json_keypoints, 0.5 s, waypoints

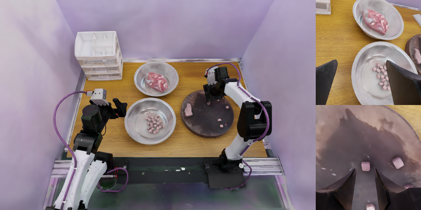R 373 -272 81, 40 12 -91, 30 -96 1, 33. L 251 236 247, 94 -25 -25, -17 -94 30, 86. Camera -169 45 965, 50 -1 -87, -1 -100 0
{"right": {"points": [325.5, -286.4, 189.9, 365.1, -247.1, 80.4, 380.8, -297.7, 80.7]}, "left": {"points": [138.3, 265.9, 277.5, 241.6, 186.4, 263.2, 259.5, 285.5, 231.5]}}

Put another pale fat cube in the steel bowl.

{"right": {"points": [325.4, -288.8, 163.3, 362.7, -248.5, 53.4, 379.2, -298.5, 53.3]}, "left": {"points": [138.3, 265.8, 277.7, 241.4, 186.1, 263.6, 259.6, 285.2, 231.8]}}
